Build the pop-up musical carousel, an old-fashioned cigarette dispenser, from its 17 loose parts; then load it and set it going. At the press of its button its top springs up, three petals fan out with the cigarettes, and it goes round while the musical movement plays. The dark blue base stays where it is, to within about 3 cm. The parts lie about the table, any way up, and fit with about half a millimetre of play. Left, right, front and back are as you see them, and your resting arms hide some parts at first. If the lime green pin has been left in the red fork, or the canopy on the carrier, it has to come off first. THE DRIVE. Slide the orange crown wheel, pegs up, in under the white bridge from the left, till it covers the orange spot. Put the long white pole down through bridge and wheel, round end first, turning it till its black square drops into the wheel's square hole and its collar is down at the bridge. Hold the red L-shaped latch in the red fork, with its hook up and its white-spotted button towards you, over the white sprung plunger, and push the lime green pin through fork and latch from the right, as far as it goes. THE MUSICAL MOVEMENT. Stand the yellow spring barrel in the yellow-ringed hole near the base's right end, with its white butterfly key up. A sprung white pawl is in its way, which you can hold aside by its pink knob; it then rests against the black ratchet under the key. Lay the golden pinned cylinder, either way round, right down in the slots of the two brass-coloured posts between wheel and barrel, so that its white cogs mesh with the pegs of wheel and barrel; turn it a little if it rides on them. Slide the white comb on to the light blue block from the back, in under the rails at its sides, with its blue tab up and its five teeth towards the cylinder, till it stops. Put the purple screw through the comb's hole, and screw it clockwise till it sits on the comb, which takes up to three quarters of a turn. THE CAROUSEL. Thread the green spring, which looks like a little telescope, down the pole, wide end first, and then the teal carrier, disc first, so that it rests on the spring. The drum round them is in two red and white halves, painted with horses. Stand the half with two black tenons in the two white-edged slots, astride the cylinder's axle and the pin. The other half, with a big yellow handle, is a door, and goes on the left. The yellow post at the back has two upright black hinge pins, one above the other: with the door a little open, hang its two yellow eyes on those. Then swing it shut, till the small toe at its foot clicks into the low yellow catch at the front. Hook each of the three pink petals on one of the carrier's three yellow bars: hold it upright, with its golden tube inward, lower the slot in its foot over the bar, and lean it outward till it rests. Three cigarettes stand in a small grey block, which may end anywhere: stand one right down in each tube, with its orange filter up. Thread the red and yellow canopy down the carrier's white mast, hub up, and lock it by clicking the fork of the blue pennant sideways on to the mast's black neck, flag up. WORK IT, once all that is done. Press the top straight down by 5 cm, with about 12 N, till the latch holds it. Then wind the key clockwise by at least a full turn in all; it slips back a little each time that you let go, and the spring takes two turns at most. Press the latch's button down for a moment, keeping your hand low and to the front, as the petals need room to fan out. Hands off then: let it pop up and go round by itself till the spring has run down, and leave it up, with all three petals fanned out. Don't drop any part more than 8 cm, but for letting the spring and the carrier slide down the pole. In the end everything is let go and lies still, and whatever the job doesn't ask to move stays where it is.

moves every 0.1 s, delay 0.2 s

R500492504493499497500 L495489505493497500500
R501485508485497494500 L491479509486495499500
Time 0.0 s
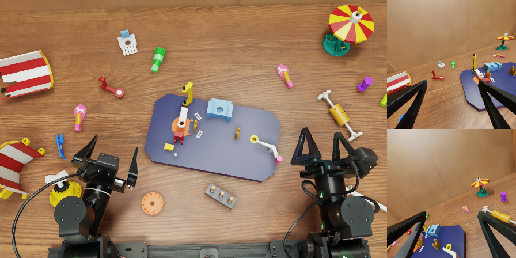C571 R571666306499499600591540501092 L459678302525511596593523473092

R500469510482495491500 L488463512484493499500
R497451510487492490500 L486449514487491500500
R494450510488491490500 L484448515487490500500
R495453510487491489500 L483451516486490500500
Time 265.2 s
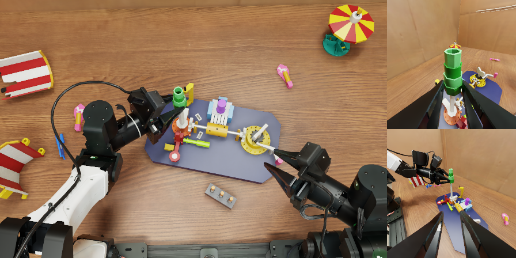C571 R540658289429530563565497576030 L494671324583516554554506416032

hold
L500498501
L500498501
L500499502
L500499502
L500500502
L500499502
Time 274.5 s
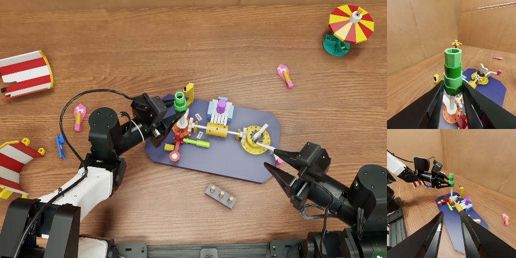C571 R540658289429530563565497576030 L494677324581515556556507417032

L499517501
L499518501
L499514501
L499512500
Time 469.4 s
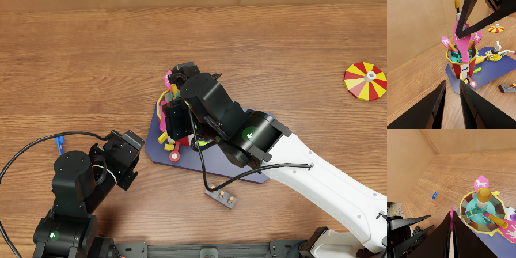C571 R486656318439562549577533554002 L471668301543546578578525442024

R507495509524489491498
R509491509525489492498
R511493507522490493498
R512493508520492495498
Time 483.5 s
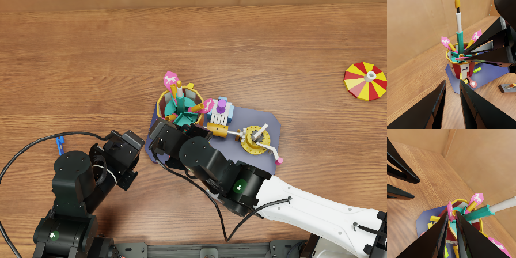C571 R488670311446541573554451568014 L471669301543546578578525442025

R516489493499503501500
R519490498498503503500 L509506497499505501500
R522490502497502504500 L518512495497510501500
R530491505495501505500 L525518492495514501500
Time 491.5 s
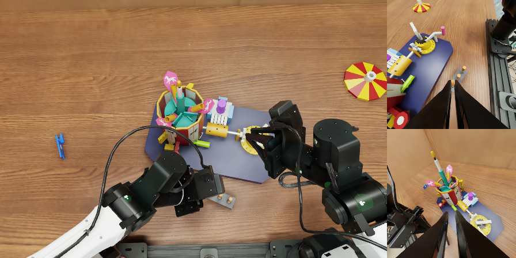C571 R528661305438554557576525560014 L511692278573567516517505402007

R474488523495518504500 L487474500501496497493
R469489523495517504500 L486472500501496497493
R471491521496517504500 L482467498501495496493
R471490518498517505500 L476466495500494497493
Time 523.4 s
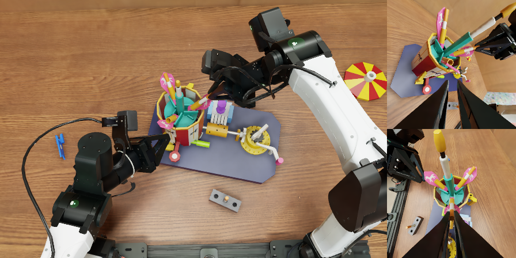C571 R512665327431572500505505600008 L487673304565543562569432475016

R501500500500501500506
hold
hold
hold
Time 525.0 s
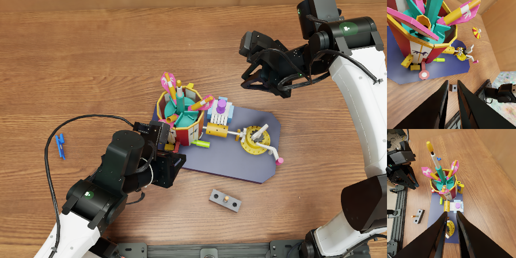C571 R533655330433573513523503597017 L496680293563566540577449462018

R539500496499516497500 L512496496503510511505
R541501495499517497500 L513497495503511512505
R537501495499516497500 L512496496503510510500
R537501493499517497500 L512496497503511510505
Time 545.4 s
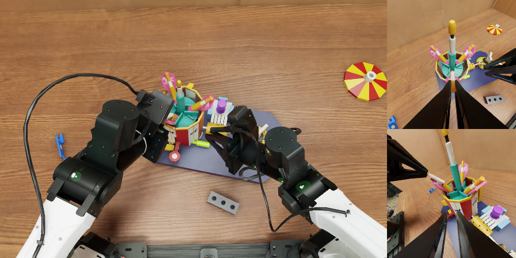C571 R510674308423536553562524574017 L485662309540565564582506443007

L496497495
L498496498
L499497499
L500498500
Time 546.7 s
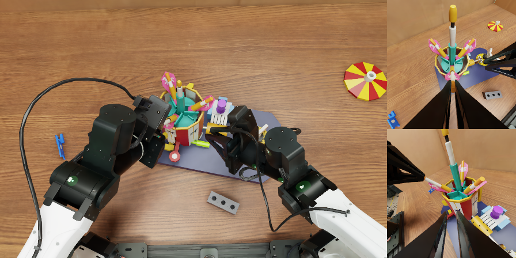C571 R510674308423536553562524574017 L484663307540567562582505443007

L501504502
L501505503
L501506503
L502507503
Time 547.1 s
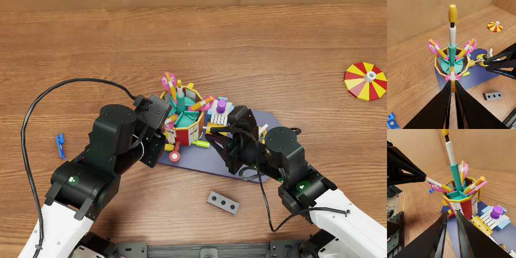C571 R510674308423536553562524574017 L485664308540567563582505443007

L502508503
L502508503
L501506502
L501504501
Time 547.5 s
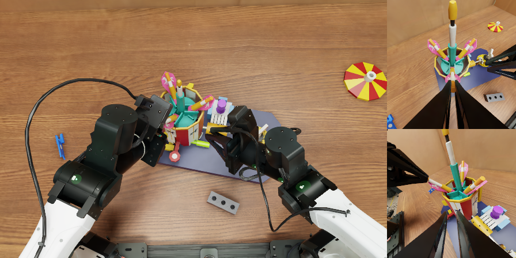C571 R510674308423536553562524574017 L485665309540566563582505443007

L501503501
L501503501
L501503501
L501502501
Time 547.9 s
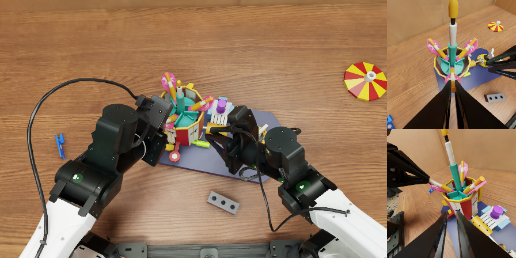C571 R510674308423536553562524574017 L485666309540567563582505443007

hold
hold
hold
hold
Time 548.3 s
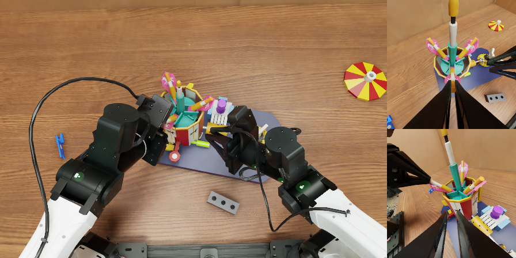C571 R510674308423536553562524574017 L485666309540567563582505442007

L499500500500500500514
L499500500500500500509
L500500500500500500506
hold
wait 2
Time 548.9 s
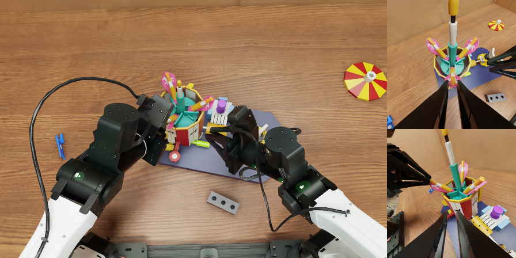C571 R510674308423536553562524574017 L485666310540567563581505442017

hold
R508502513499506499500 L496494494
R516504526498511497500 L492489489
R523504535497516497500 L488479482
R527500542498519497500 L486469480
R523492540500517499500 L488464483504500497500
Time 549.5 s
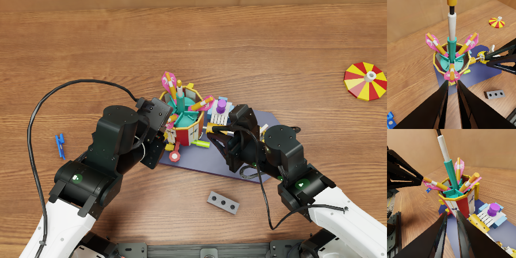C571 R514679311428541557568525569017 L483667305538570560581505442017

R524491539500517499500 L488464480507500494500
R526492538500517499500 L485470473507500492500
R528492539500517499500 L483473466507500491500
R520491529500513499500 L491481476505501493500
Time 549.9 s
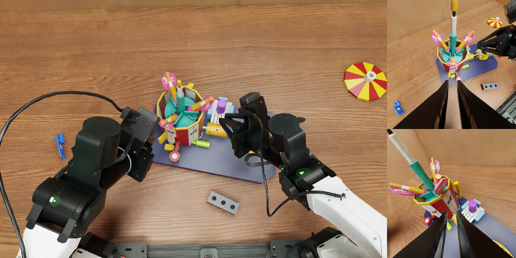C571 R521680322440544566579523556017 L477659298539567563583504444017

R522492528500513499500 L493487475507502493500
R526492531500515499500 L489491470509501493500
R531493535500517499500 L486492465510500492500
R534495535499518499508 L489490466513501493500
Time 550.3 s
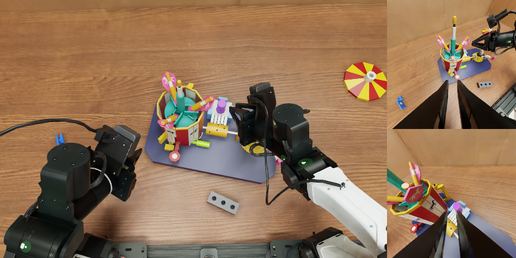C571 R528682329450548573587522545017 L472655289542559569584503446017

R537495535499519498508 L493493468514502495500
R536495533499518498500 L500495471514503498500
R525492525501513499500 L511491482513509499500
R514490516502508500500 L517491490509513499500
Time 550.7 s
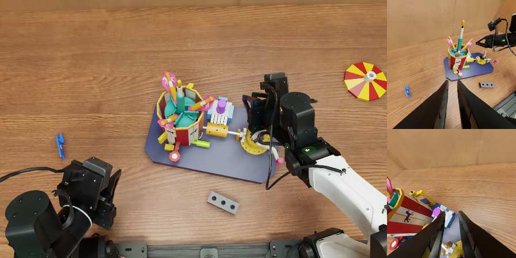C571 R538684337465552578594520528024 L463654279534548581591504459017

R507488511502504501500 L513493494505511499500
R505487510503503501500 L509493495505510499500
R518490518502508501507 L507490497506508499500
R531494525501513500507 L506485499509508501500
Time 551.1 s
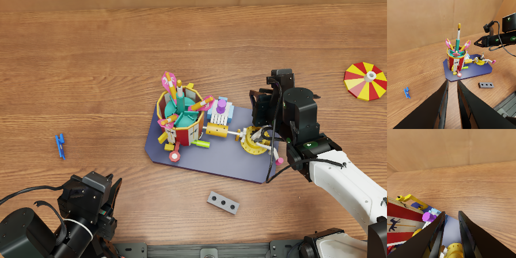C571 R541685339469553579595520524024 L466655276539546580589502455017

R536498526499516499500 L506485499509508502500
R538501524499516498508 L503490499506505501500
R540501523499517498508 L500495500503501500500
R541501522499517497500 L498498500
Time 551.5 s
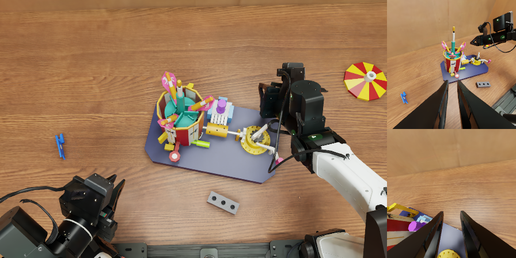C571 R550686346480554582598518511034 L468652276545541579585506448017

R543502520498517497507 L498499499
R544502519498517497507 L498500499498498498500
R544502518499517498500 L498501500498498498500
R545503516499517498508 L498501500
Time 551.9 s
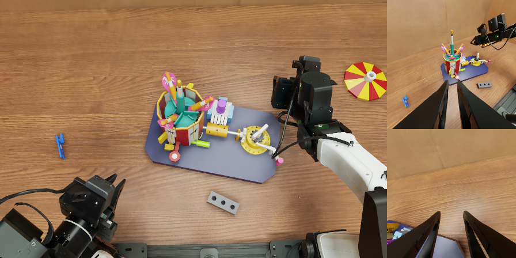C571 R563689351496558582599515494044 L467651276545540580585509448017

R546504514498517497508
R546504513498517497500
R546504511499517497508
R547504509499517497508
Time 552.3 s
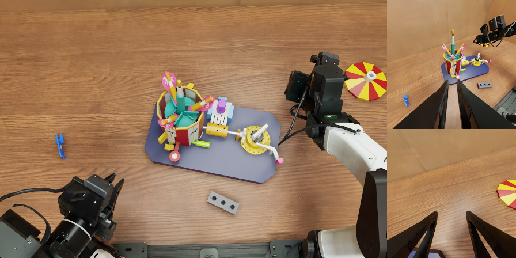C571 R577692355511560579597512477051 L467651276544540580585508449017

R548504508498517497500
R549504507498518497500
R549504505498518497500
R548506503498517497500
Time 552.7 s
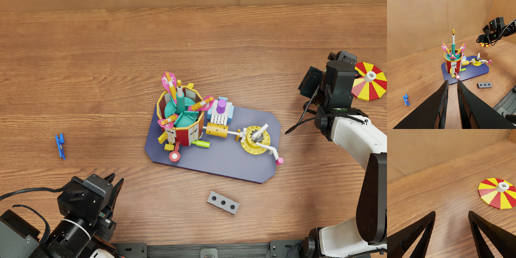C571 R591695357526563574592508461059 L467651277544540580586508449017

R549506501498517497500
R549507499498517496500
R548506498498517496500
R546507497498516497500
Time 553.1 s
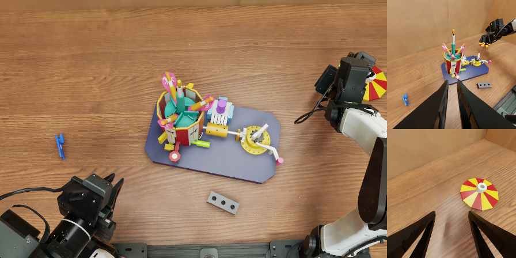C571 R605699357540564566584503446059 L467651277544540580586508449017

R542505497498515497500
R537504496499513497500
R529502497499510497500
R522503502500507498500
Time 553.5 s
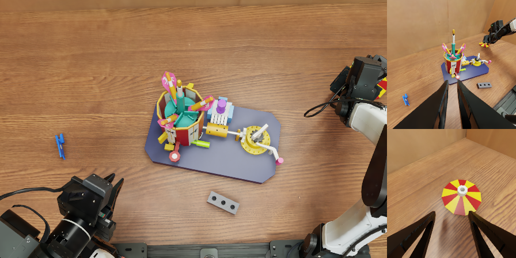C571 R618703355550565557576499435059 L467651277544540580586508449017

R518503507501505499500
R515504509501503499500
R514502509502503499500
R513501508502502499500
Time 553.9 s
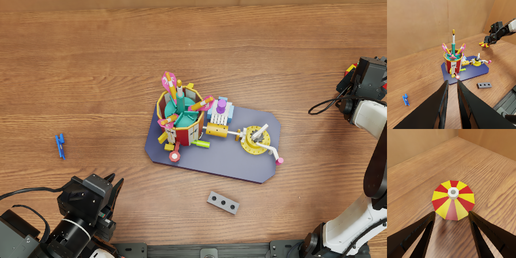C571 R622706355553566554573497431059 L467651277544540580586508449017

R512500508
R512501508
R511501508
R508500507
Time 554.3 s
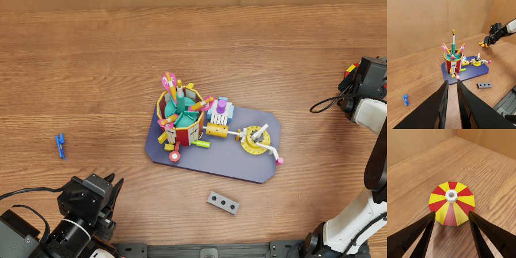C571 R625707357554565553572497430059 L467651277544540580586508449017

R506498506
R505497506
R505496505
R505497505
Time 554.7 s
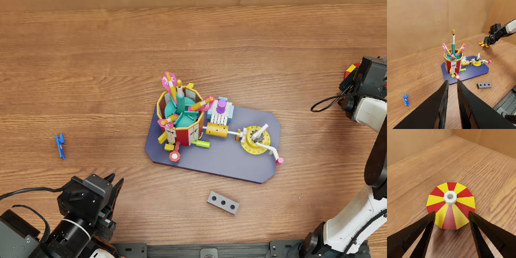C571 R625708357555565553571497430059 L467651277544540580586508449017

R505497505
R504498504
R502499502
hold
hold
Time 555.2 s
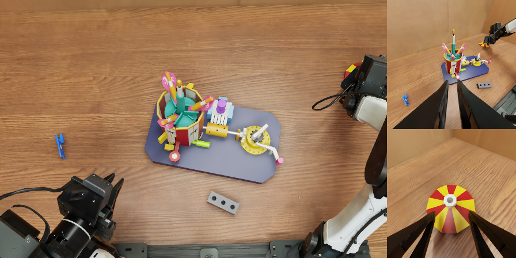C571 R627707358555564553571498429059 L467651277544540580586508449017

hold
R503503507500502500500
R505506512500505500500
R505507511500505500500
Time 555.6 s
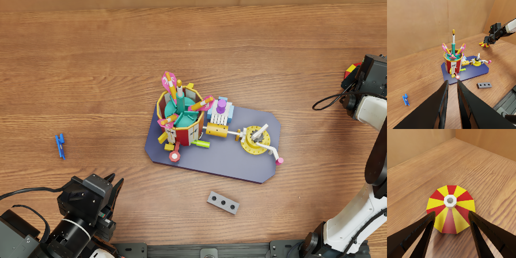C571 R627707359555564554571498430059 L467651277544540580586508449017

R507508505499506500500
R508506502499506500500
R508505502500506500500
R507505501500505500500
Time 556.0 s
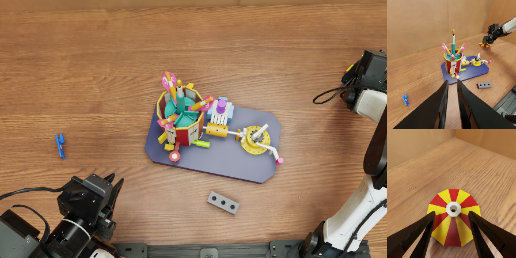C571 R629710363556564553570498428059 L467651277544540580586508449017

R506505498500505500500
R507505498499504500500
R508505500500504500500
R507505501500504500500
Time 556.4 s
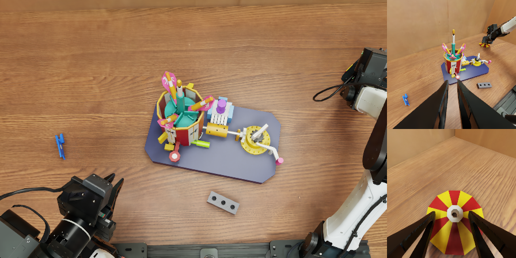C571 R630711365557564552569498428059 L467651277544540580586508449017

R505504499500503500500
R503502498500503500500
R503500497500503500500
R503500498500503500500
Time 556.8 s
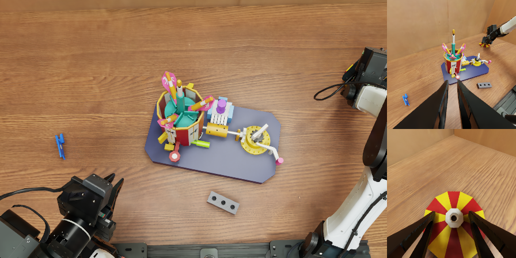C571 R631712365557564551568497427059 L467651277544540580586508449017

R503500497500503500500
R502501497500503500500
R502501496
R502501497
R501502497
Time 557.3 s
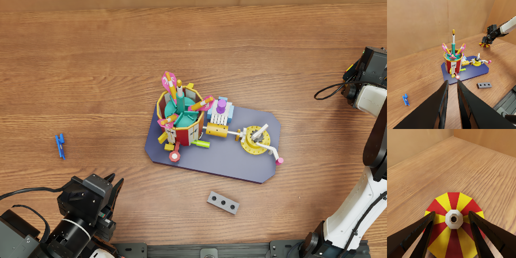C571 R632712366558564551568498426059 L467651277544540580586508449017

R500501498
R500501499
hold
hold
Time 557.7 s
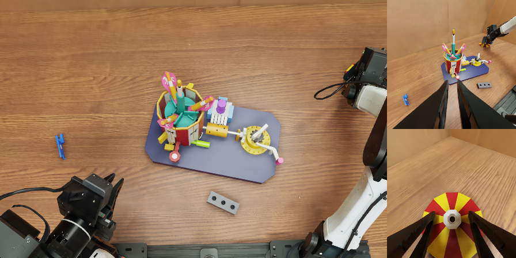C571 R632712365558564550566498425059 L467651277544540580586508449017

hold
R499501500500500500460
R499501500500500500460
R499501500500500500461
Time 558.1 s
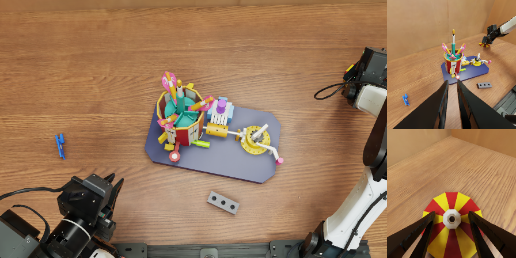C571 R632712365558564550566498425039 L467651277544540580586508449017

R499501500500500500474
R499501500500499500474
R499501500500499500474
hold
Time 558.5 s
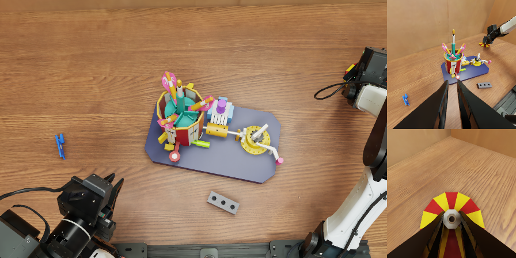C571 R632712365559564550566498425026 L467651277544540580586508449017

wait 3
R499502499
R499502499
R499502499
R499502498
R498502498
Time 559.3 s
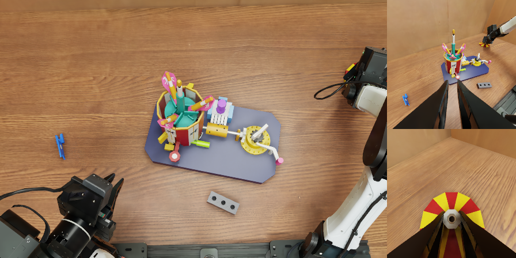C571 R633712365559563550566498425026 L467651277544540580586508449017

R499502498
R499502498
R499502498
R499502498
R499502498
R499502498
R499495498 L498501506502503503500
R499488498 L495501513504505506500
R499477498 L495504523504506507500
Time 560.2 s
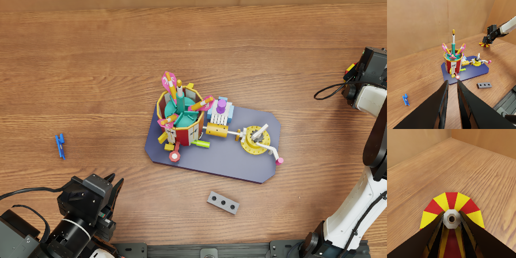C571 R632712365559563550567498425026 L466650277544539581585511448017

R500465500 L495513527499502502500
R491454501502497500490 L490519530496497500500
R483445504505494499490 L489519530498497503500
R478437508508491498490 L492516530500499505500
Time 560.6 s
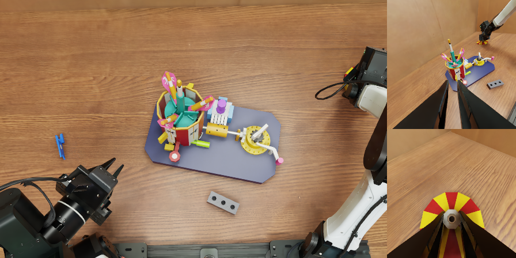C571 R631711361556569546567494426026 L466648285552534578573529439017

R472437506508489497490 L496514530503500506500
R464444503505486498490 L500513529505501507500
R461449501504485498490 L503513528506502507500
R472459504505489498490 L500513520503499505500
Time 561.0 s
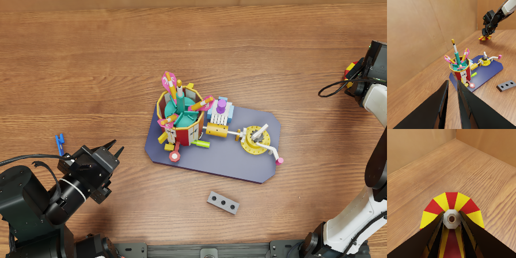C571 R624698360551569552573496432026 L466650294555532578568537437017

R472459503505488498490 L503513519504499505500
R468460499504487498490 L507510521508501506500
R461455497504485498490 L510510524509502506500
R470457502506488498490 L505513517504499504500
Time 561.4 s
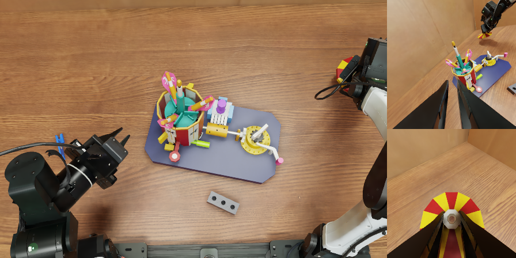C571 R615692358544570556581496441026 L469650301558527577562546437017

R470458502506488498490 L500512510501497503500
R467462498504487498490 L497507506501496502500
R459460496504484498490 L496505505501497502500
R469462500506488498490 L497505504501497502500
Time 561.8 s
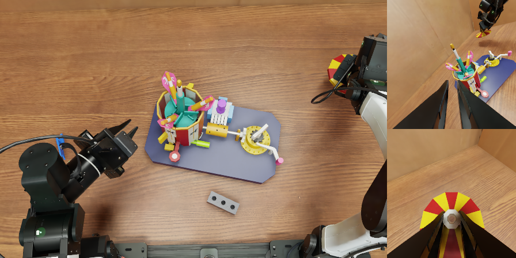C571 R606685356537570561587496451026 L471652304559527576560549437017

R470462499506488499490 L497505504502497502500
R467464496505487499490 L498504503501498502500
R459460495505484499490 L498503501
R468463498506487499490
